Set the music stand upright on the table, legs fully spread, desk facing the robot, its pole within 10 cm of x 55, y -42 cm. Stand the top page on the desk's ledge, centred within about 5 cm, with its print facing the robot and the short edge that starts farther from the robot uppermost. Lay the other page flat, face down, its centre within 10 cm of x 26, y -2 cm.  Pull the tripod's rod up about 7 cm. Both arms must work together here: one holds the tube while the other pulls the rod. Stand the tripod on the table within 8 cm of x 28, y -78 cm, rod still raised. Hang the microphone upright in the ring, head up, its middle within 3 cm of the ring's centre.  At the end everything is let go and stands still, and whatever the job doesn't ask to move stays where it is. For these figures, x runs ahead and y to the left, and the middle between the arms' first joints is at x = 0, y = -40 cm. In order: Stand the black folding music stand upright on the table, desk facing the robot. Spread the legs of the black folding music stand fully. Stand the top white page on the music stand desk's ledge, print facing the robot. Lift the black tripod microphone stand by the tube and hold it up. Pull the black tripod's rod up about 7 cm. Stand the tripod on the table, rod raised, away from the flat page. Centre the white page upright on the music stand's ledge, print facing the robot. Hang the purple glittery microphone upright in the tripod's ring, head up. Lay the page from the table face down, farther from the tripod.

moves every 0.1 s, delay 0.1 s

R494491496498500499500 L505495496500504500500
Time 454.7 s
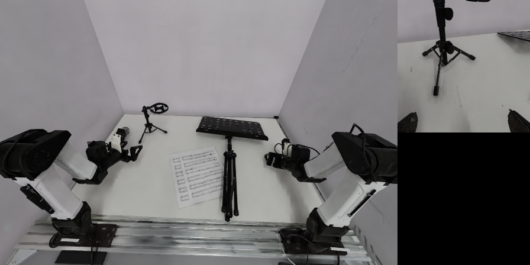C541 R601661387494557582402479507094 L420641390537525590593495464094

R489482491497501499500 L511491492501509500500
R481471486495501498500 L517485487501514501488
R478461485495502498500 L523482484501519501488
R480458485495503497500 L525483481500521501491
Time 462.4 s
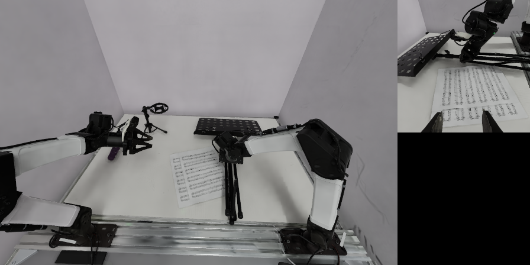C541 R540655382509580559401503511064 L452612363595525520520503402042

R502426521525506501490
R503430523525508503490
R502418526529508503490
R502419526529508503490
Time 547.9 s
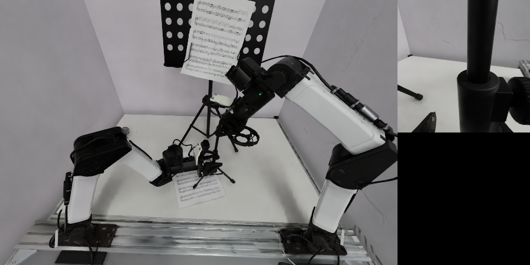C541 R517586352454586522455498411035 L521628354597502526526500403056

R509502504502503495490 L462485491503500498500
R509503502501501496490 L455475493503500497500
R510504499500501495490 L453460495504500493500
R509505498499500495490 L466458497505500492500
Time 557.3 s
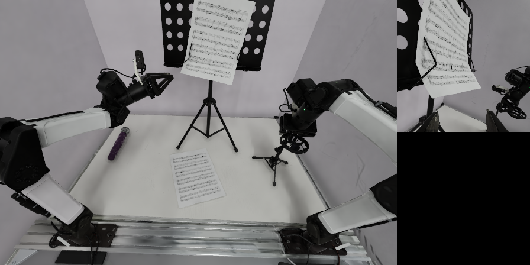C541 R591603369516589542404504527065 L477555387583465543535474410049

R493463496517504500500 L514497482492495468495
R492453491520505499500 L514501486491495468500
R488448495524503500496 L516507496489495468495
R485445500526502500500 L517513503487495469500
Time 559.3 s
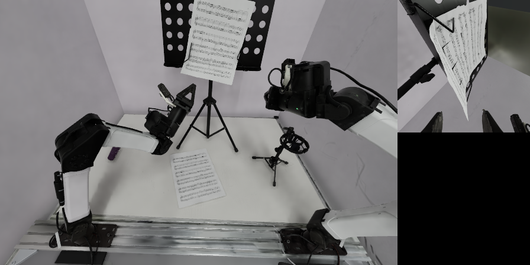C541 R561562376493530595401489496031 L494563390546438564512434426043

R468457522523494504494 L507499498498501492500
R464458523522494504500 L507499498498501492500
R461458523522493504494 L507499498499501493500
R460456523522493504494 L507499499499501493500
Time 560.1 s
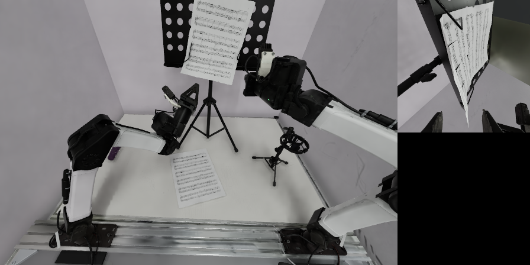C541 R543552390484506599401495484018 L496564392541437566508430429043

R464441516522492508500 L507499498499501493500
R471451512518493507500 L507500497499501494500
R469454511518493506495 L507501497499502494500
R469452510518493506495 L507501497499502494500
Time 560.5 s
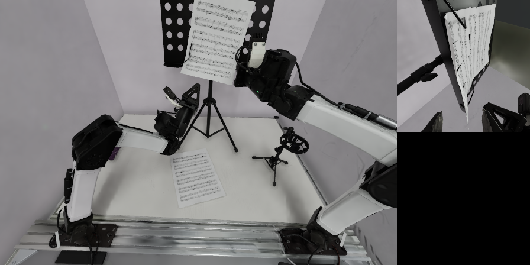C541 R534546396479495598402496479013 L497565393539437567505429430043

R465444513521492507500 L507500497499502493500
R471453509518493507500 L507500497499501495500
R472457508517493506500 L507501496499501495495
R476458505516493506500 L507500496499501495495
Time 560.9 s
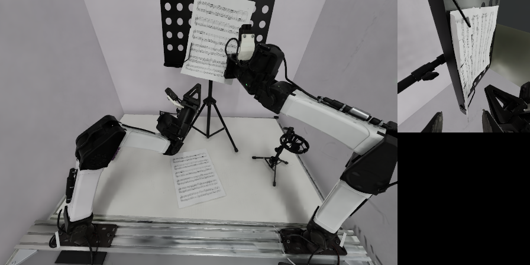C541 R525539403474484595404497474009 L498565394536437568503428431040

R476453505517493506500 L507500497499502495500
R478458504516493506500 L507501497499502495500
R481464502514494505500 L506501497499502495500
R487469499512495505500 L506501496500502496500
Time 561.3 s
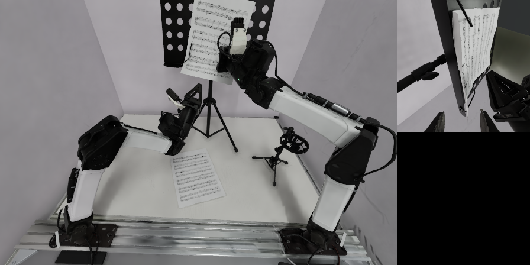C541 R518533406470476592405498469009 L499565394535436569501427432038

R490470498511496505500 L507501496500502496500
R492470496510496505500 L507501496500502496500
R493469497511497505500 L507501495500502496500
R492471497510497505500 L507501495499502496500
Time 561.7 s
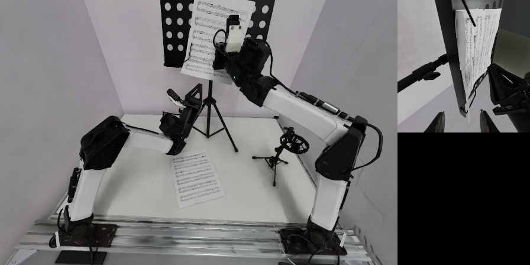C541 R516531408469472591405499467009 L500566395534436569500426432038

R492474498510497505500 L507501495499502496500
R492475498509497505500 L506500496500502496500
R493476497509497505500 L506501496500502496500
R496477495508497505500 L506502496500501497500
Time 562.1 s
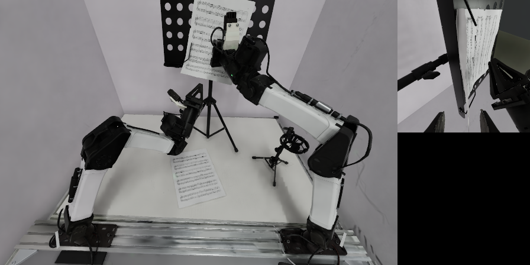C541 R514529409468470590406499467009 L500566395533436570499426433038

R498478493508497504500 L505501495500501497500
R500479492507497504500 L505500494500502497500
R500479492507498504500 L504499495
R500479492507498505500 L502499497
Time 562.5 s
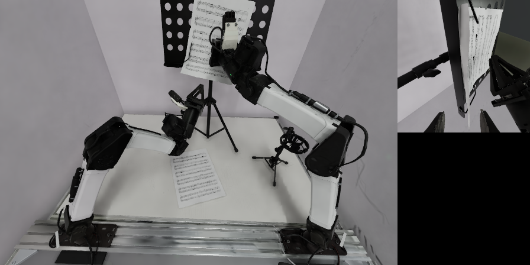C541 R513528409467469589406500465009 L501566394533436569497426433038

R501480493506498505500
R501485495505499504500
R499493497503499502500
R498500500
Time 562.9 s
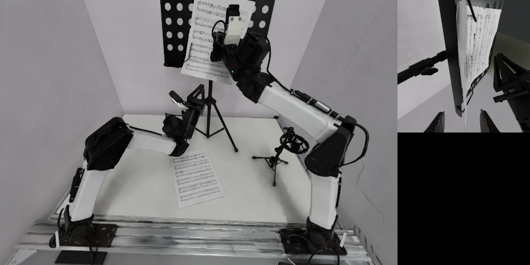C541 R514523407468462587407497464009 L501566394532435569496426433038

R497505502
R497506502
R498505501
R499503500
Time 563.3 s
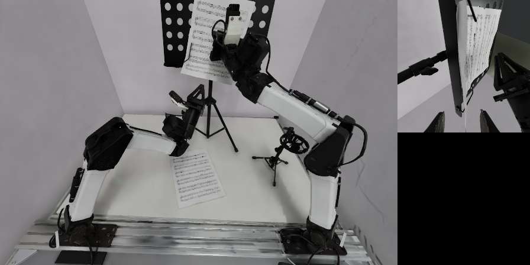C541 R514523408468462587407498464009 L501566394532435569496426433038

R499503500
R499503500
R499503501
R499503501
R500503501
R499503501 L503495504
R500503501 L505490508
R500503501 L508485512500500501494
R500503501 L510486514499500502494
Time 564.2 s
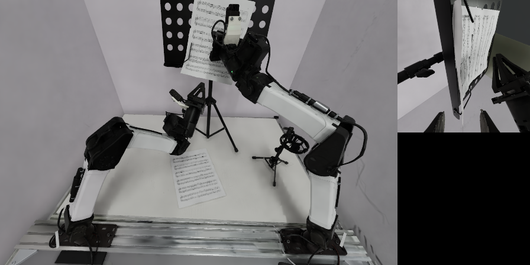C541 R513523407467462587407498464009 L502561395531433568494427432035

R500503501 L510491516498500503495
R500503501 L509496517498500504500
R500502501 L507499517498500504500
L506500516498500504500
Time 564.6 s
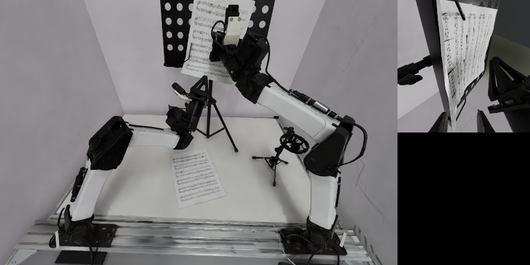C541 R513524408467463587407498464009 L505557397531434568494427432032

L503501513498500504483
L502502510499500503483
L501503507499500503488
L501503505
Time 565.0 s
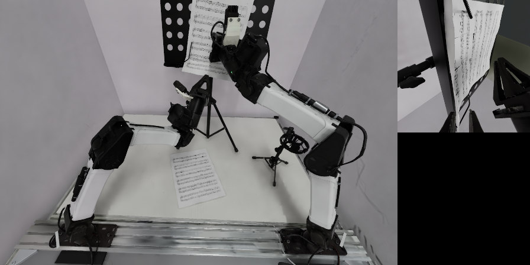C541 R513524408467463587407498464009 L506557399531435569494426433015

L500503505
L500502505
L500502504500500502486
L500501503500501502486
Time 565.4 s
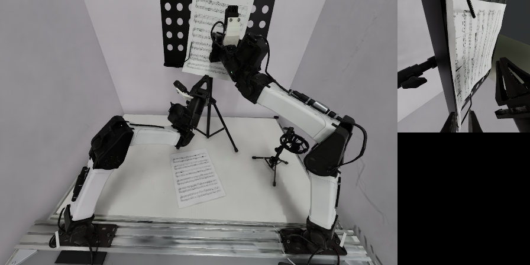C541 R513524408467463587407498464009 L505558400532436570496426433003

L501500501500501501494
hold
L501499498
L500499498
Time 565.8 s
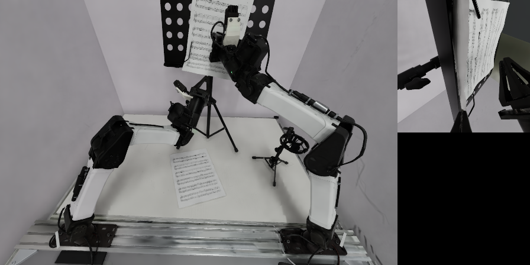C541 R513524408467463587407498464009 L506558401533436570496426433000

L500495501501499498500
L500491504502497497500
L500487506502496495500
L500487509502494495500
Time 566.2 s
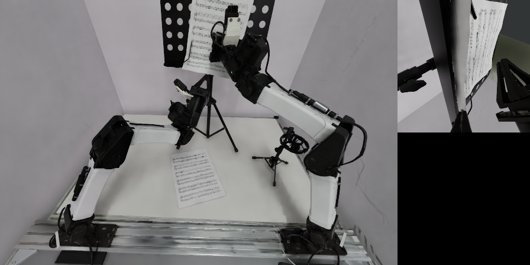C541 R513524408467463587407498464009 L506554401530433567493428431000

L500490511500493495500
L498491512500492495500
L497491513499491496500
L497491513499491497500
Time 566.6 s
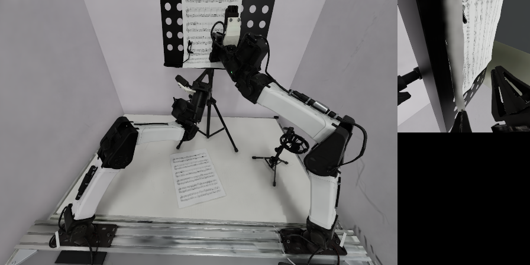C541 R513524408467463587407498464009 L507550403524429566491430429000

L497491513498492497500
L497491513498492498500
L497492514497493499500
L497493515497493499500
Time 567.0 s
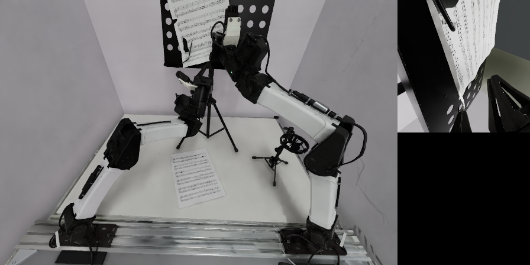C541 R513524408467463587407498464009 L507545405519427566490432427000

L497494515497493500500
L497496515497493500500
L498501513496494501500
L499505511496494501500
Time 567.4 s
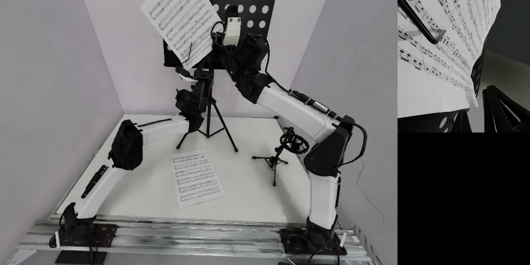C541 R513524408467463587407498464009 L506541406515426565490433426000

L500508509496495502500
L499508508496495502500
L499508507496496502500
L498507507497496501500
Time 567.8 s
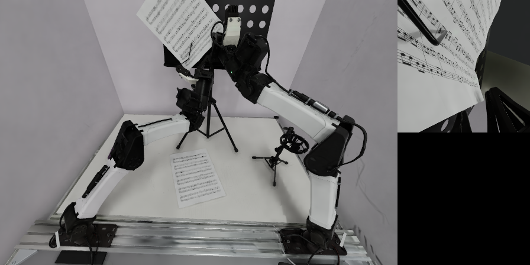C541 R513524408467463587407498464009 L506541407515427566491432427000

L498506506497496501500
L499505504498497501500
L499504503
L500502501
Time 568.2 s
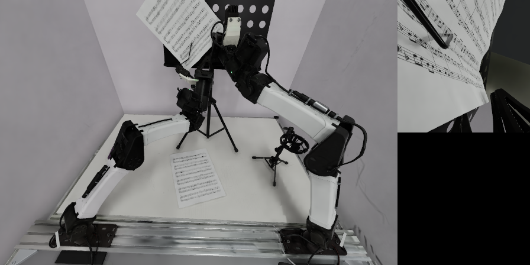C541 R513524408467463587407498464009 L506542408513428568494431428000

L501502501
L501502501
hold
hold
